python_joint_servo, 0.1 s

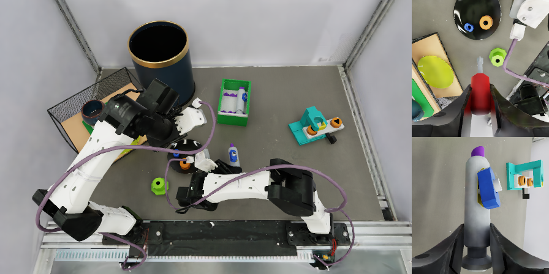R joints 80 119 84 -79 64 58, 188 -36 108, 84 -33 -43, 14 -63 76, 32. L joints -38 78 97 -86 2 32, 208 169 286, 30 -27 -91, -91 -37 -19, 22. Camera -157 31 965, 48 3 -87, 1 -100 -3
right.servo_j([1.390, 2.073, 1.470, -1.373, 1.116, 1.013])
right.gripper.move(0.032)
left.servo_j([-0.664, 1.357, 1.701, -1.498, 0.029, 0.556])
left.gripper.move(0.022)

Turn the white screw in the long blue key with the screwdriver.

right.gripper.move(0.000)
left.servo_j([-0.583, 1.336, 1.603, -1.515, 0.068, 0.545])
left.gripper.move(0.000)
